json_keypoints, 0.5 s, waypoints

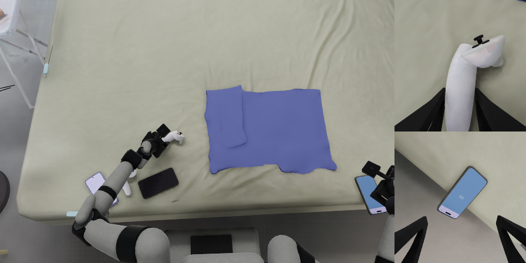R 260 -608 160, 19 -11 -98, 72 -67 21, 89. L 539 190 24, 51 -48 -71, -76 -64 -11, 37. Camera 46 46 1167, 42 0 -91, -4 -100 -2
{"right": {"points": [238.1, -595.0, 277.5, 221.3, -571.9, 148.8, 299.5, -644.7, 171.9]}, "left": {"points": [477.8, 246.6, 109.8, 517.7, 171.1, 20.7, 561.0, 208.0, 27.3]}}

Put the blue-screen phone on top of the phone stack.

{"right": {"points": [242.8, -640.6, 232.3, 236.2, -599.5, 107.2, 286.2, -695.5, 120.6]}, "left": {"points": [478.7, 242.1, 110.7, 510.8, 159.2, 21.6, 568.8, 207.1, 30.1]}}
